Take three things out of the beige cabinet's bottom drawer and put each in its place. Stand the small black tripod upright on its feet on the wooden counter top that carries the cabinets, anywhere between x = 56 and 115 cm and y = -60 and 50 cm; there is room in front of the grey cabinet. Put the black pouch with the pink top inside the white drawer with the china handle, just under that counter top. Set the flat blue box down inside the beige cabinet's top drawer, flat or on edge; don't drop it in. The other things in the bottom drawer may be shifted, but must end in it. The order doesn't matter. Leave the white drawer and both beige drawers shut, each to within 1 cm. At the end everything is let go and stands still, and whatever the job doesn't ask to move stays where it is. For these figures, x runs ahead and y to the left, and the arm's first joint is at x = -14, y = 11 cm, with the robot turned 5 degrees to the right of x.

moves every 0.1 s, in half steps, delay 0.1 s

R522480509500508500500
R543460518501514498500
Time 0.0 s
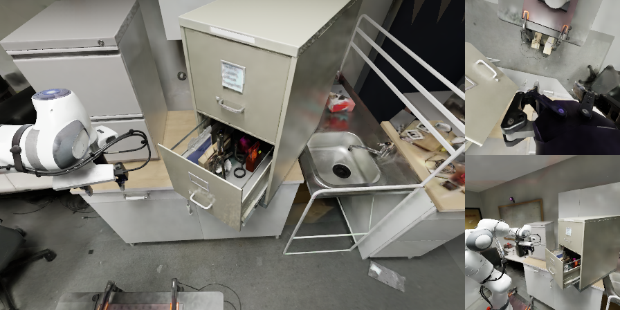C549 R399655349494600495403493475088e415568235

R572432532501524498500
R594410538499532497500
R607402544499536494500
R611404549499538494500
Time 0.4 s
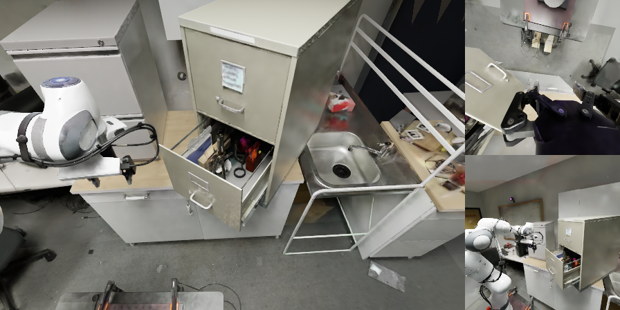C549 R408647353494600498401493486088e415568236

R606424550497536493500
R598442548496534495500
R586458543494530494500
R586470543494530494500
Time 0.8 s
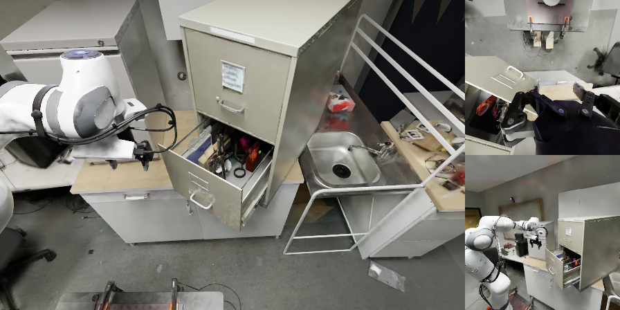C549 R423636359494600500400494503088e415567240

R589476542494532494500
R589480542496532495500
R592484542496534495500
R595488541496534495500
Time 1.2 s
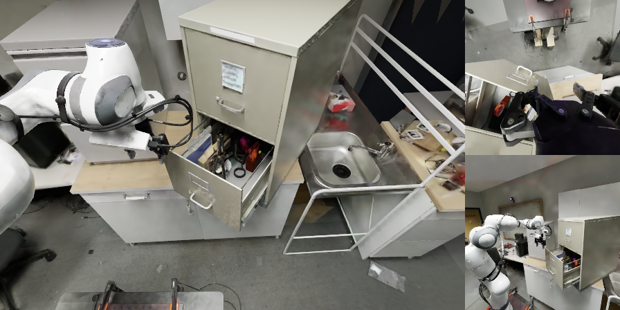C549 R435633365496600500402496518088e416567247

R595490541496534495500
R596490542496534495500
R597490545496534495500
R592490542496532495500
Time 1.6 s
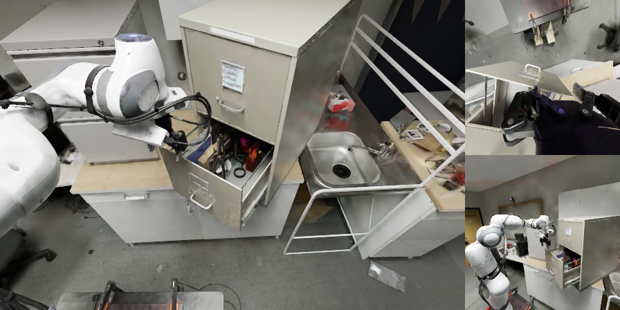C549 R448633370497600501406497533088e418567254

R570492532496524495500
R560492529496520495500
R551490525495518497500
R547488520497518498500
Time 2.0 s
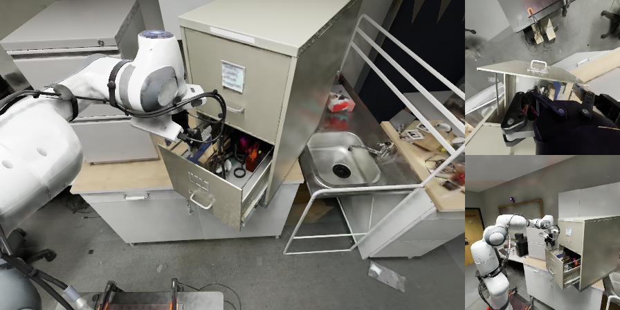C549 R458633375498600501410498544088e419568261

R543488518497516498500
R538490515497514498500
R530490512497512498500
R526492512498512499500
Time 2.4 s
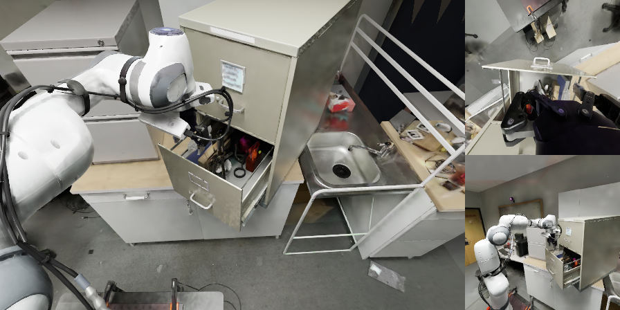C549 R464633377499600501413499550088e420568265

R524492511498510499500
R525492509498510499500
R522490509498510499500
R517490506497508501500
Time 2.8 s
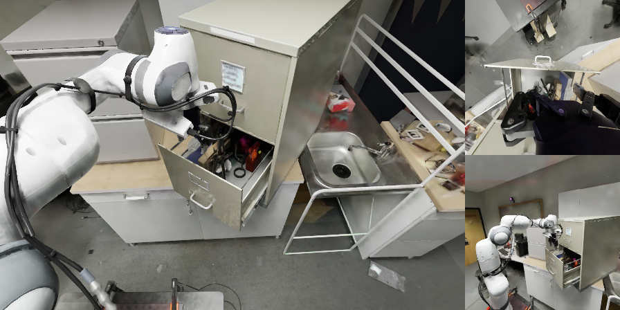C549 R466633378500600501415499553088e421569267

R511492505497506501500
R508492503
R506492502
R504492500
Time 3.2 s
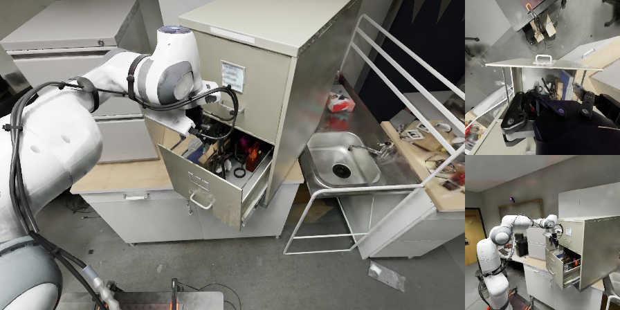C549 R468633379500600501416500554088e421569268

R504492500
R503494502
hold
hold
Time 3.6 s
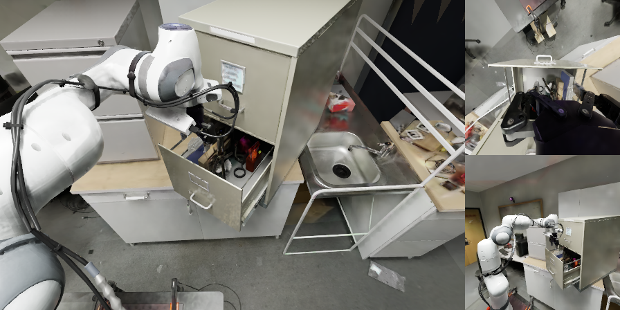C549 R468632379500600500417500555088e422569269

hold
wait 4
R493530496
R489560495
R487568494
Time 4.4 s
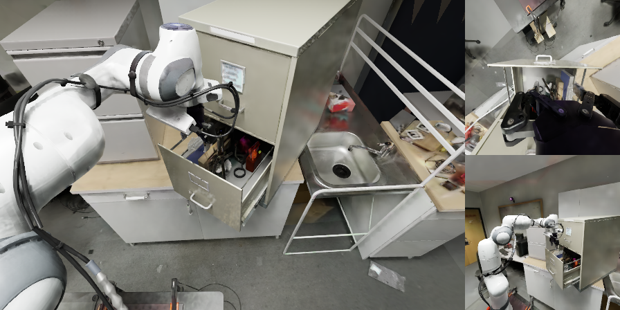C549 R468633379499600499417500556088e422570270

R483584497
R481592497504498498500
R479574499507498497500
R479562496507496497500
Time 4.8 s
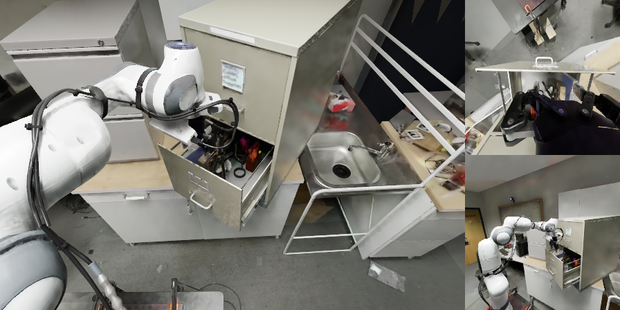C549 R468643378499600497417500556088e422570270

R478550493507496497500
R478534491507498497500
R479524489507498497500
R478512486507498497500
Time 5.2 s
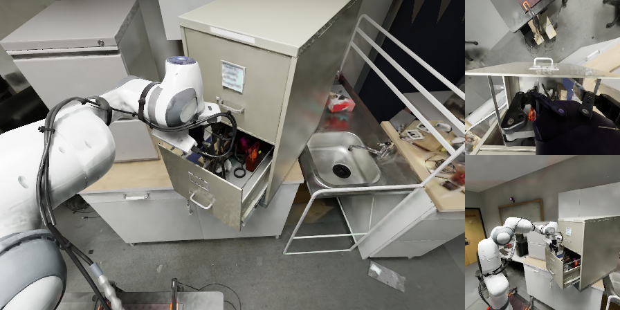C549 R466651378499600497417500555088e422570270

R478506486507498497500
R477504483507498497500
R477504483507498497500
R478504482507498497500
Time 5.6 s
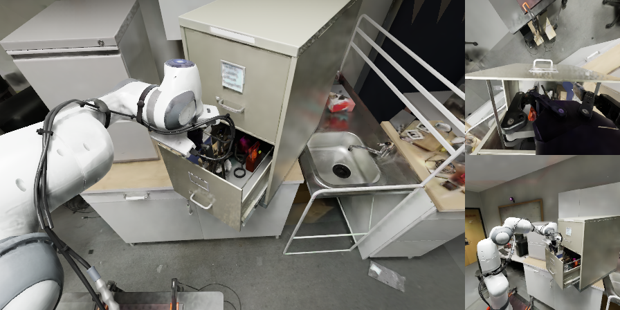C549 R465651377498600497417500555088e421569269

R478506482508498495500
R478506482506498494500
R477506481506498494500
R476504478505498496500
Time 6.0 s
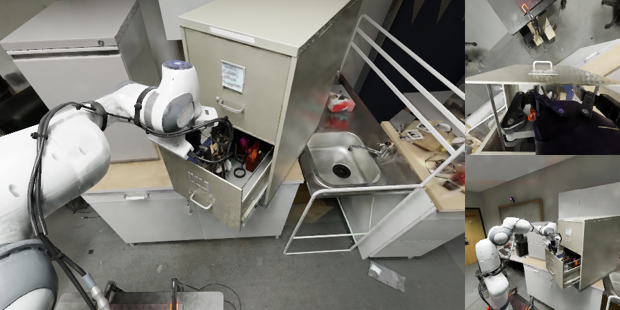C549 R464651375498600498417499556088e421569267

R475506472503498495500
R469506464
R462506455
R452506437
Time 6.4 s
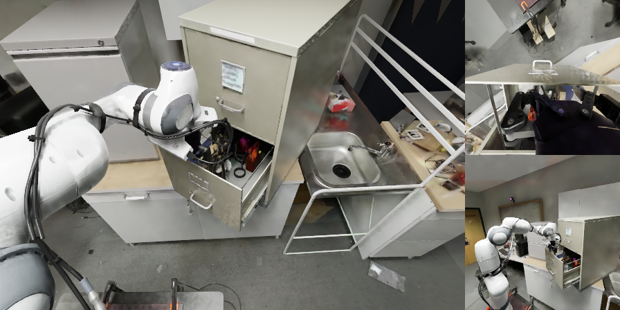C549 R464651375499600500417499556088e421568265

R442506420
R426506396
R415506380
R424506393
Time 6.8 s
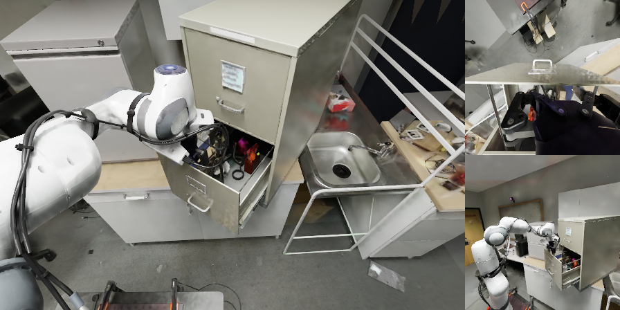C549 R461651371499600501417499556088e420568260

R419506385
R417506381
R413506376
R427506395
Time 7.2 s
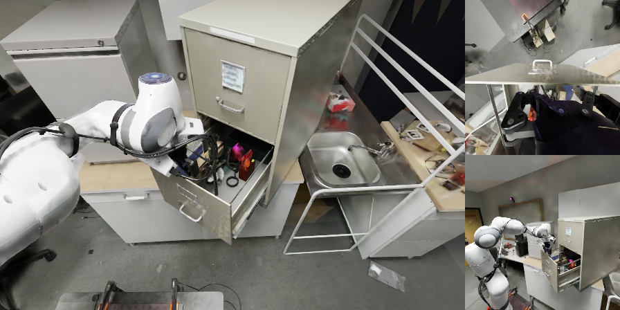C549 R455651361499600500417499556088e417567249

R425506391
R422508387
R419508378
R430508394
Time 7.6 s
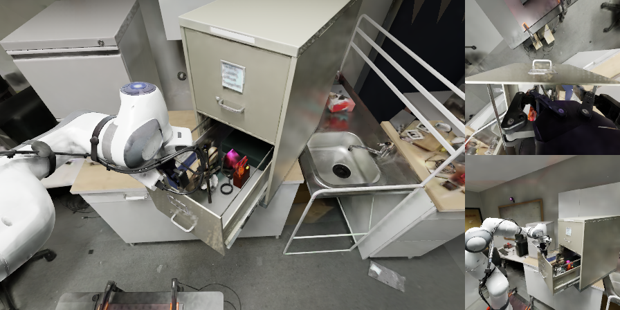C549 R448651352499600501417498556088e415567238

R425508386
R423510383
R418510375
R431510392
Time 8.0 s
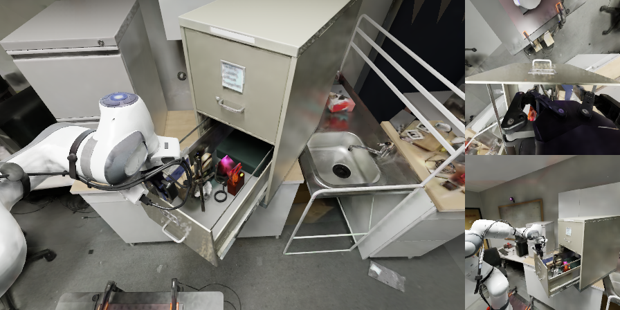C549 R442650343499600502417498556088e413570227

R429510389
R426512385
R428512386
R428514386
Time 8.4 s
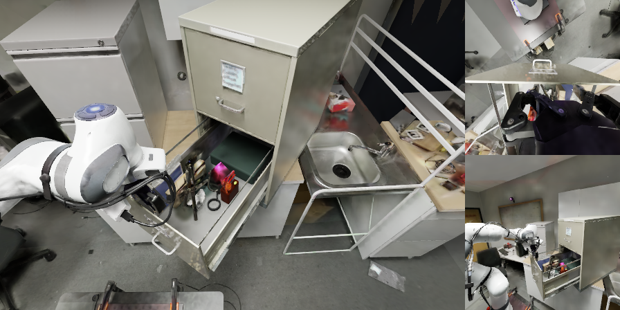C549 R435650333500600501417499556088e410574215

R432514391
R439516402
R446516414
R453516425
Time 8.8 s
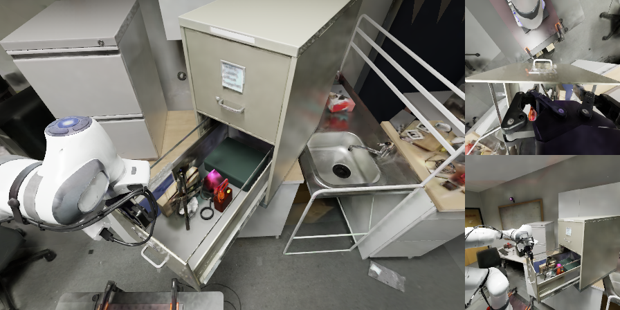C549 R429650323500600501417500556088e408580205

R462518440
R468518446
R468518449
R470518450
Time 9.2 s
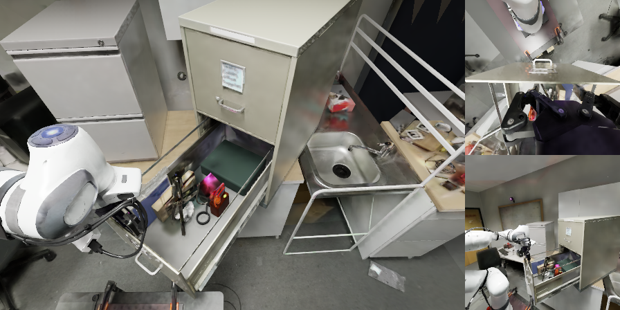C549 R426649319500600502417499556088e407584199

R468518449
R469518452
R470518450
R468518449
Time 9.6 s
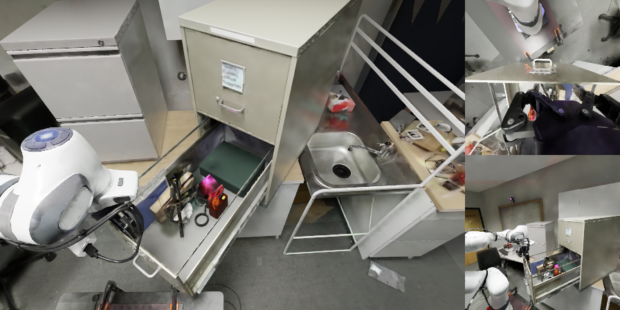C549 R425649317500600502417499556088e407586197

R470518450494498501500
R470520450494498501500
R470520450494498501500
R470520450494498501500
R470520450493498500500
R470520450493498500500
R470520450493498500500
R470520450493498500500
R470520450493498500500
R484518476493498500500
R499518502493498500500
R515516528493498500500
R530514554493498500500
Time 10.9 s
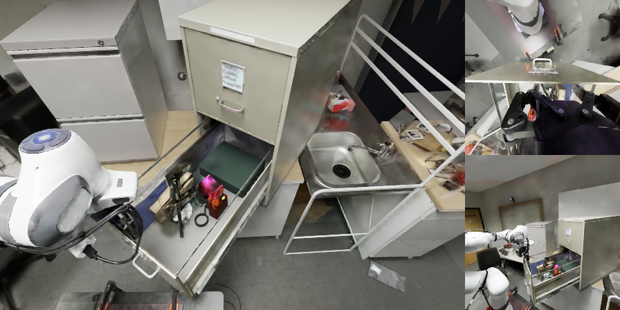C549 R425650317500600503417499556088e407585198

R539510570
R549508588504486498465
R555510596511476493465
R548510578511476490467
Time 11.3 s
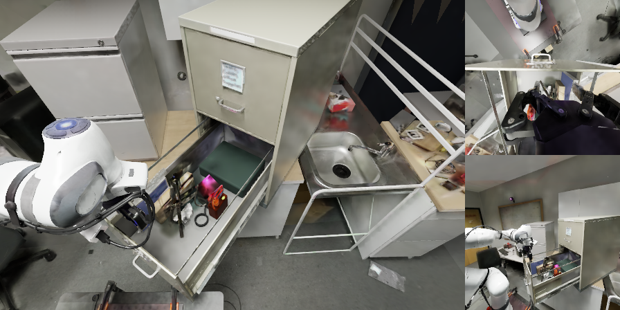C549 R428650325498600502416497555081e409580205

R545508576515470488477
R541506581520464487486
R543504589526458486495
R543506593527454487500
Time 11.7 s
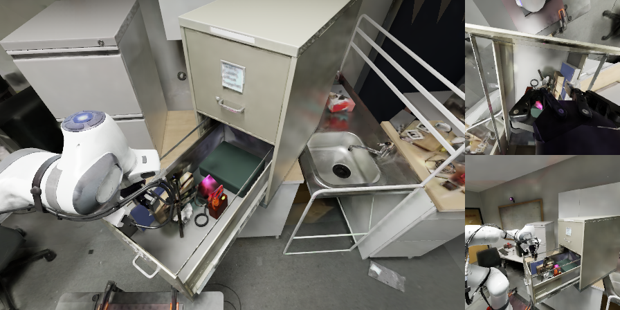C549 R435650336501600510411496545053e411575212

R539508588526456486500
R534508581523460486500
R529508570520464487500
R517506551514472490500
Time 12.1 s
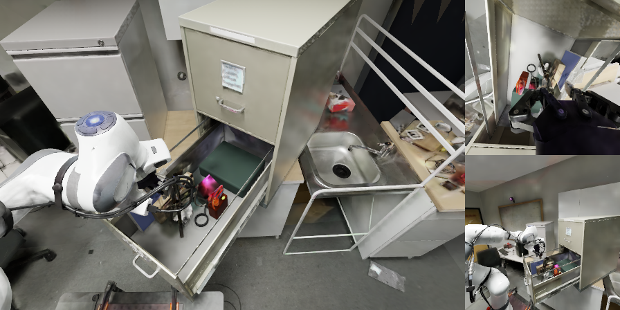C549 R440650347502598522404496528053e414574216

R515504543513476491500
R513502539513478491500
R513502539513480491500
R511504535511480490500
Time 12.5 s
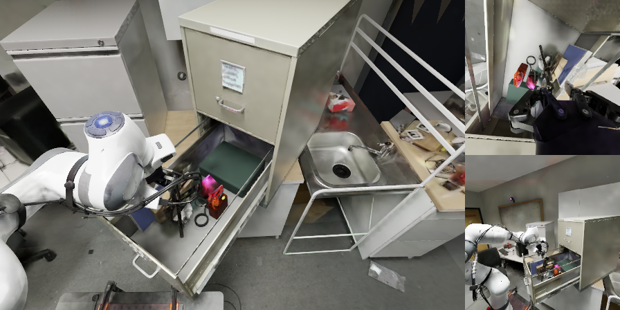C549 R443650352502596527402496520053e416573219

R510506532510482492500
R509506531510482492500
R509504531510482492500
R507504530510482492500
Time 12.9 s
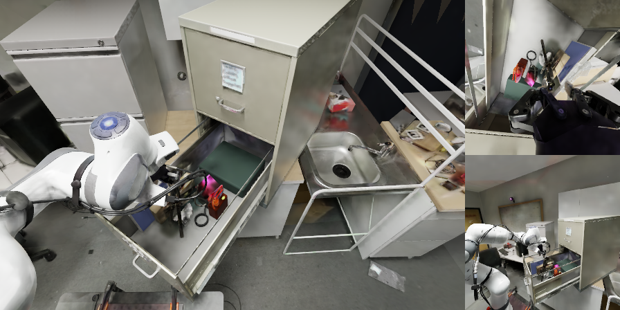C549 R444650356501595531401497515053e417572220

R504504524507486493500
R502504520505488492500
R499504516504490493500
R499504513504490493500
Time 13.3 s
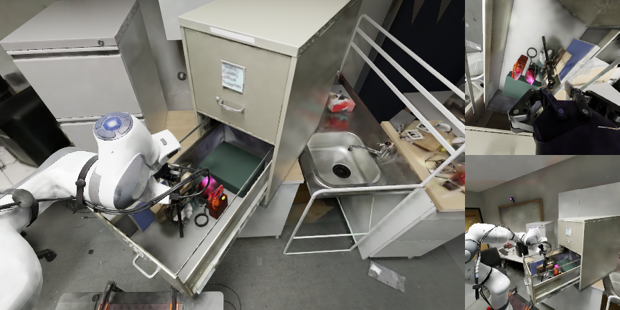C549 R445650357501595532401497512053e418572221

R500504512504490493500
R500504512504492493500
R499504509503494495500
R500506504502496497500
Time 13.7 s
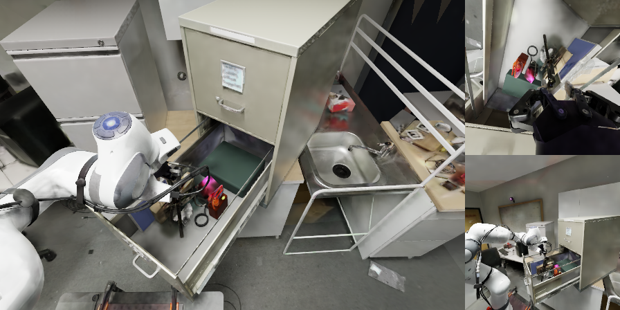C549 R445650359502594533400499510053e418571222

R499506502
R499504497
R499504497
R498502496
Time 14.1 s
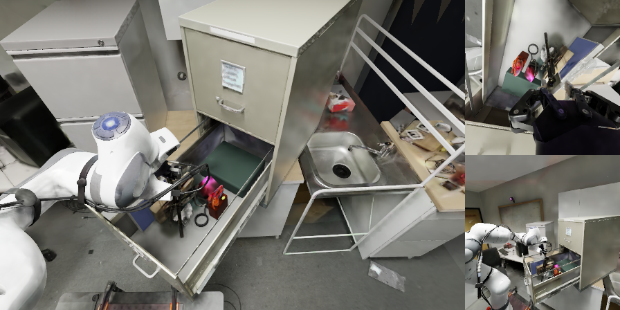C549 R445651360503594534400500508053e419571222

R498500496
R498500496
hold
hold
R499498497
R499496497
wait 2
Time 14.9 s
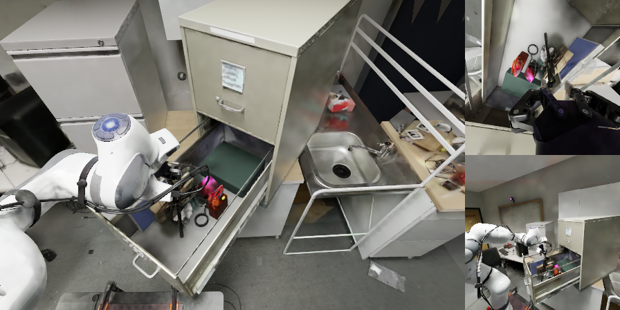C549 R445651359503594534400500508053e419571222

hold
hold
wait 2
R504530509
R505558518
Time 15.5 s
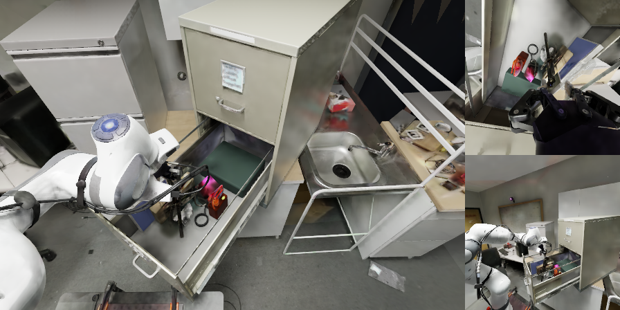C549 R445651359503594534400500508053e419571222

R506560520
R507570526
R507566530
R507560530
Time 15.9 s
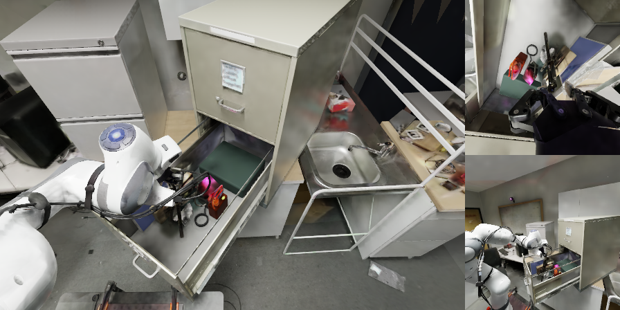C549 R445659360503594534400500509053e419570225

R505554529
R505546527
R501538524
R501532522
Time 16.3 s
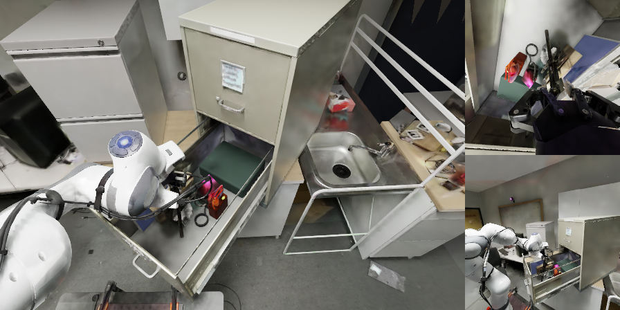C549 R446666363504594534400501509053e420569231

R500526519
R501524517
R501522517
R501524517
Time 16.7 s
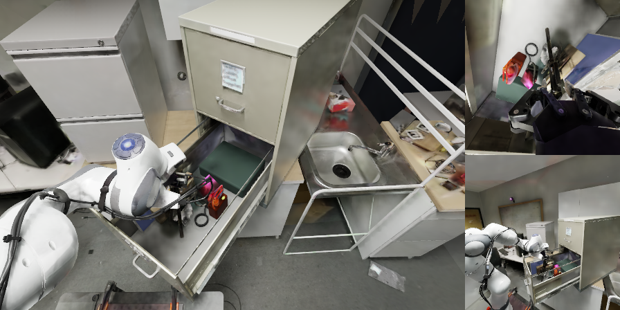C549 R446669364504594534400501509053e420568235

R499522516
R498516515
R497512512
R497508512
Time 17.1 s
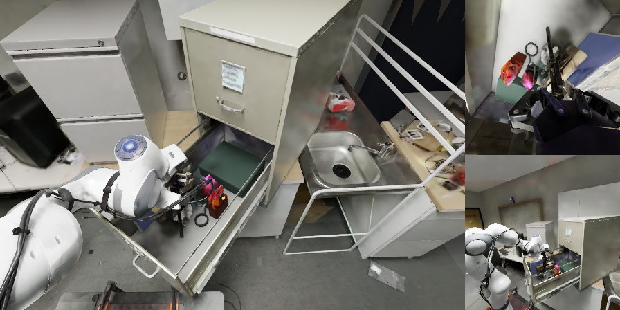C549 R446672365504594533400501509053e420568237

R498506511
R498506511502498504460
R499506509501500503460
R500504507500500500460
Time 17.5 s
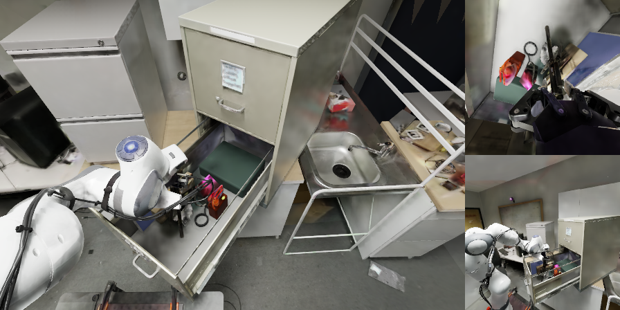C549 R446672366503594534400500508046e420568237

R501502506500500500460
R500498504500500500469
R501496503500500500476
R501496503500500500476
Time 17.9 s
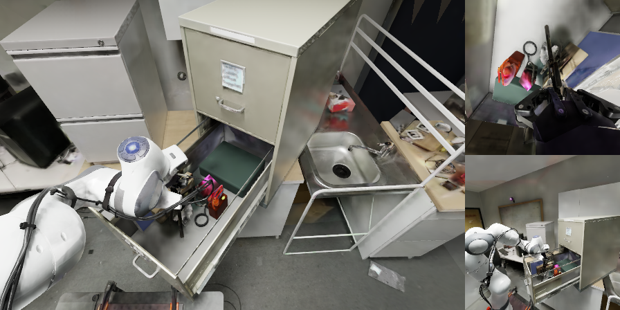C549 R446673366503594534400500508024e421568238

R501496503500500500476
R501496503
R501496503
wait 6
R500470500
R500444500
R499418497
R497398493
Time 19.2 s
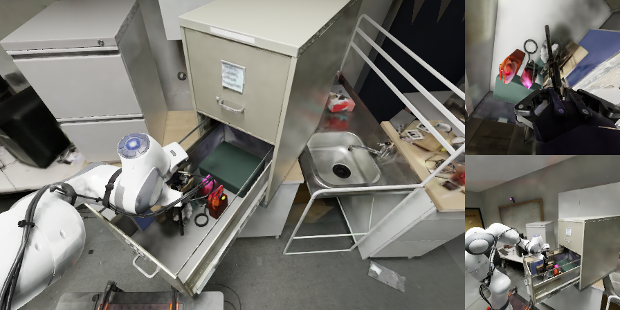C549 R447670368503594534400500508024e420568238

R495376490
R494362487
R495350485
R498346485
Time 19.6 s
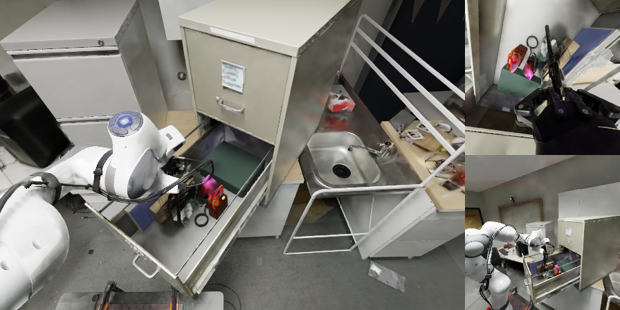C549 R446653368502594534400500507024e420569232

R500346486
R499346487
R499348490
R499350490497506501490
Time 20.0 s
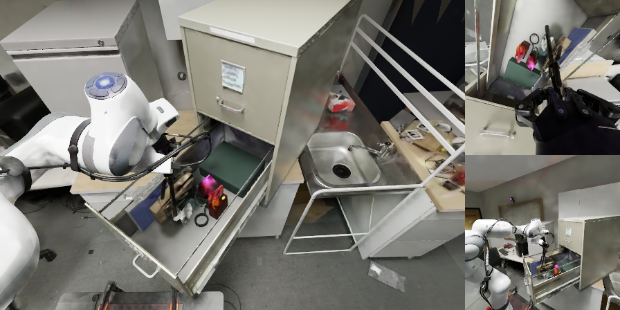C549 R446631367502594535400500506024e420570228

R500350493497506501490
R500350496497506501490
R501394498497506498490
R502440501497506498490
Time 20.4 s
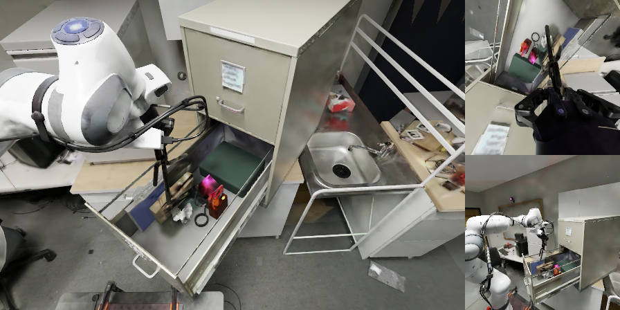C549 R446609366501593536400499506024e419570227

R502480504496506500490
R502500504494506498490
R503502502496506500490
R503498499496506500490
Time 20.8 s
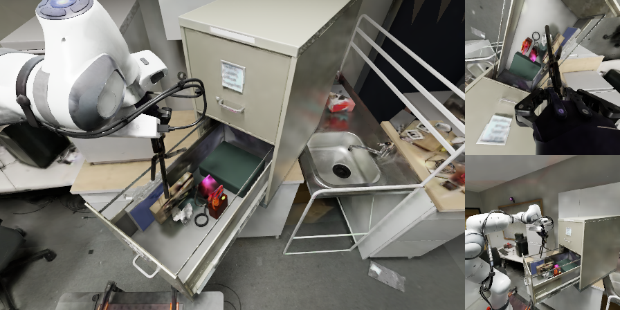C549 R446604367502593535400500506024e419569229

R502496497498506499490
R502494497
R502496497
R505498496
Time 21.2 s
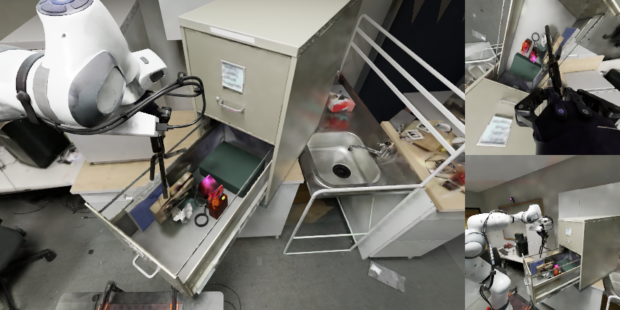C549 R445604367502594534400499507024e419569230

R507502497
R507502497
R507502497
R505502496
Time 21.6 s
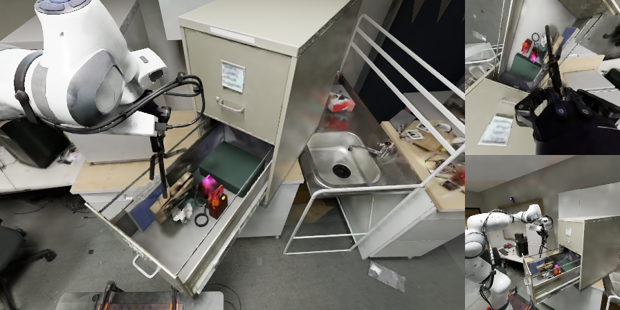C549 R446603367502594534400499508024e419569230

R502502497
hold
hold
hold
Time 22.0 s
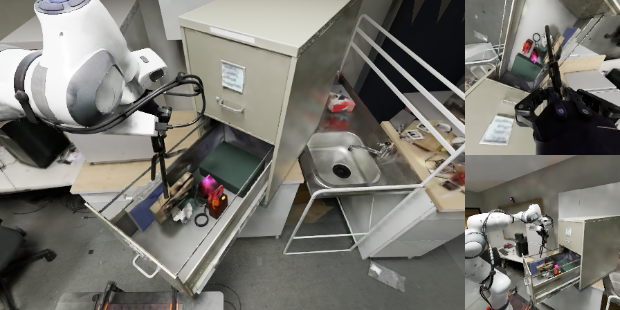C549 R446603367503594534400500508024e419569230

R478500519
R457498539
R452498546
R443494563
R439490577
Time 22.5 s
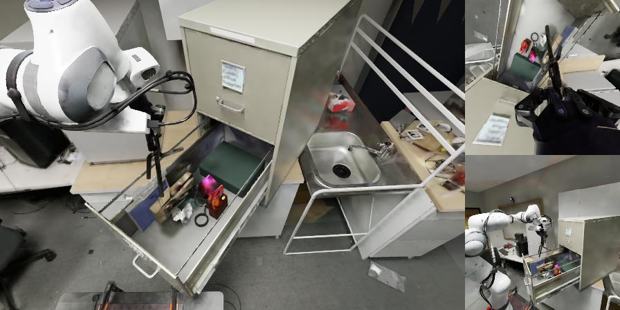C549 R441604369504594533400501508024e418569232

R433486588
R444486578
R440486580
R439484582504500505490
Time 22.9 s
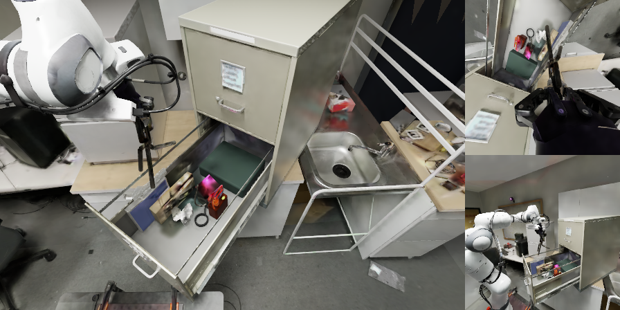C549 R433603377505594533400502508024e417567239

R430482588504500505490
R440484576503500507490
R437490581503500507490
R438496584503500507490
